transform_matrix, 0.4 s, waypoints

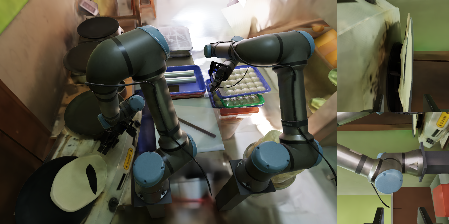R 442 -132 269, -77 64 0, 0 -1 -100, 41. L 182 464 152, -79 56 -25, -20 14 97, 47. Camera -260 182 1013, 60 -6 -80, -10 -99 0
right matrix: 0.641 -0.002 -0.768 0.442 0.768 -0.006 0.641 -0.132 -0.006 -1.000 -0.003 0.269; gripper: 0.041
left matrix: -0.576 -0.204 -0.792 0.182 -0.818 0.141 0.558 0.464 -0.002 0.969 -0.248 0.152; gripper: 0.047

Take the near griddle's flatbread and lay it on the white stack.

right matrix: 0.641 -0.003 -0.768 0.443 0.768 -0.007 0.641 -0.132 -0.007 -1.000 -0.003 0.269; gripper: 0.040
left matrix: -0.576 -0.194 -0.794 0.164 -0.818 0.142 0.558 0.478 0.005 0.971 -0.240 0.147; gripper: 0.042
